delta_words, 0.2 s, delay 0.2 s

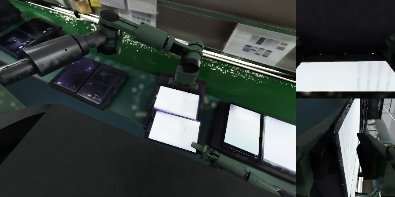R 206 666 133, -79 22 56, -18 -97 13, 28. L 187 672 452, 6 99 12, 95 -2 -30, 75. Base. Head 23 60. Camera 710, -1 86 50, 100 1 0

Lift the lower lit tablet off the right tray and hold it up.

R right 4 up 12 near 2 tipaway 7 tipleft 10 close 1 L right 0 tipaway 0
